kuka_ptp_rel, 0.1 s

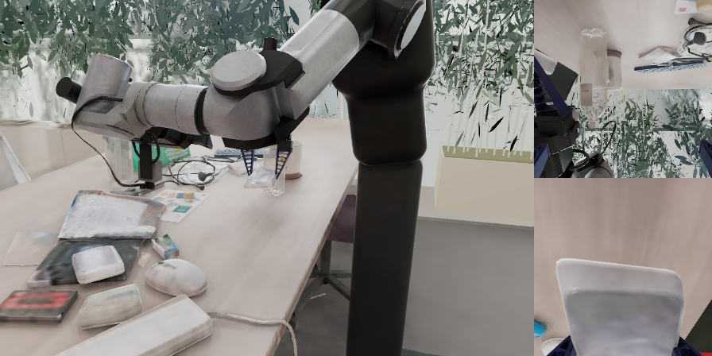R joints -67 -35 69 -120 -63 69 90, 224 83 130, -4 38 -93, -100 -10 0, 60. L joints -34 54 -13 -74 117 91 -3, 368 171 215, -8 -85 -53, 100 -10 -1, 103. Camera -87 1016 450, 29 -90 -31, -95 -31 0

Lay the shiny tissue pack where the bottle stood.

R: PTP_REL {A1 2.18, A2 1.97, A3 0.27, A4 2.38, A5 2.59, A6 -0.21, A7 -0.51}
R: GRIP(19.1)
